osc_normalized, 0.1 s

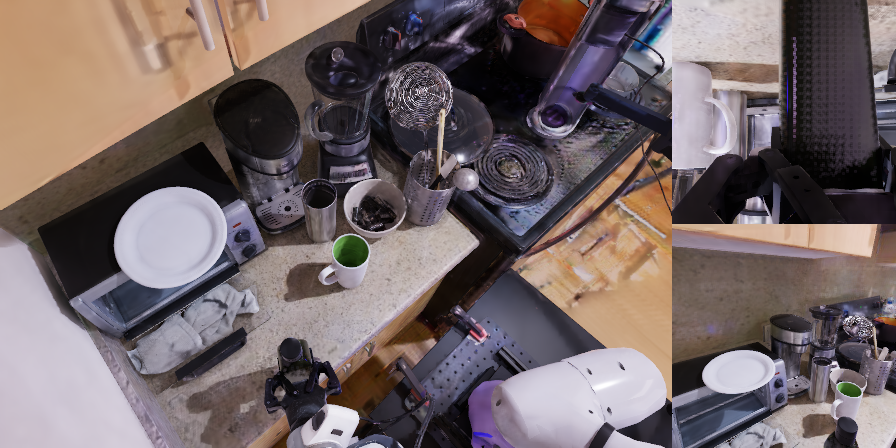R 370 254 125, 76 -41 -50, 48 88 0, 59. Camera 202 303 1006, 33 -32 -89, -70 -72 0

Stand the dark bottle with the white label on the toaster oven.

[-0.001, 0.001, 0.084, 0.000, 0.000, 0.000, 0.58]
